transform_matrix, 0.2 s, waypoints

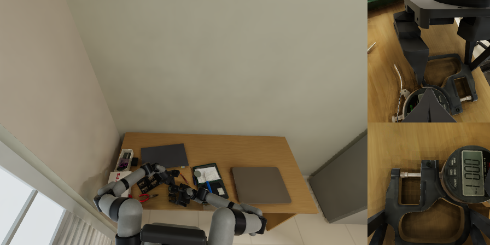R 321 22 16, 5 57 -82, 100 -6 1, 82. L 370 52 56, -40 -63 -67, -92 31 26, 0. Camera -97 -23 1209, 67 4 -75, 9 -100 2
right matrix: 0.045 0.998 0.047 0.321 0.816 -0.064 0.574 0.022 0.576 0.013 -0.817 0.016; gripper: 0.082
left matrix: -0.046 -0.915 -0.400 0.370 -0.714 0.310 -0.628 0.052 0.699 0.256 -0.668 0.056; gripper: 0.000

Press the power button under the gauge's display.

right matrix: 0.044 0.998 0.051 0.322 0.817 -0.065 0.573 0.023 0.575 0.017 -0.818 0.018; gripper: 0.041
left matrix: -0.053 -0.922 -0.383 0.366 -0.713 0.303 -0.632 0.060 0.699 0.240 -0.674 0.061
